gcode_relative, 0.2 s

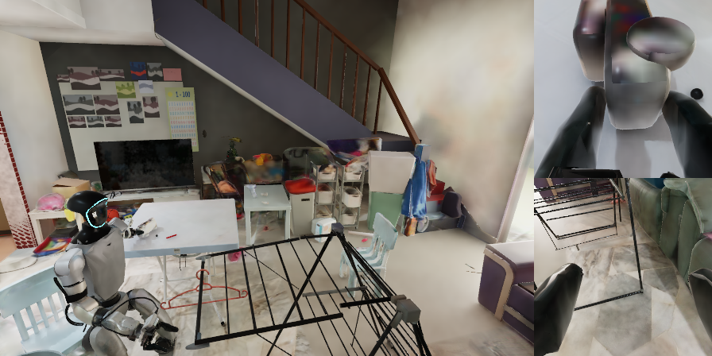R 389 -168 15, 95 10 -31, 7 -99 -10, 72. L -178 505 41, 20 90 -38, 96 -11 25, 38. Camera 880 -881 907, -15 94 -31, 99 16 0

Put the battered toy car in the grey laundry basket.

T2 G91 G1 X-0.6 Y0.6 Z-0.1 A-0.2 B0.1 C0.3 S0.0
